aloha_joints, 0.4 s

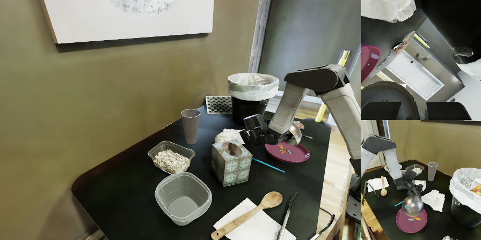R joints -9 128 46 47 77 -96, 306 -224 145, 3 -99 -13, 65 -8 76, 4. Camera 138 604 546, 62 -63 -46, -72 -69 -3
[-0.151, 2.238, 0.808, 0.825, 1.349, -1.676, 0.05]

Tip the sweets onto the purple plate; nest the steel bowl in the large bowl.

[-0.160, 2.037, 0.921, 0.234, 1.160, -1.294, 0.00]
